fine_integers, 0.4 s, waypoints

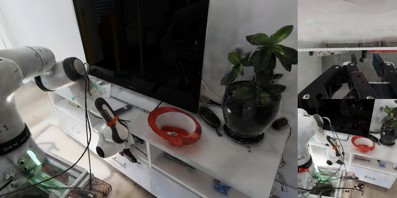R 596 -105 -175, 93 -19 -33, 21 98 2, 32. Camera -173 -640 685, 72 44 -54, 48 -88 -8
59563,-10540,-17504,2131,18922,-1185,3189

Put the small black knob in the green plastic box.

59763,-10568,-17988,2056,19004,-1011,3145
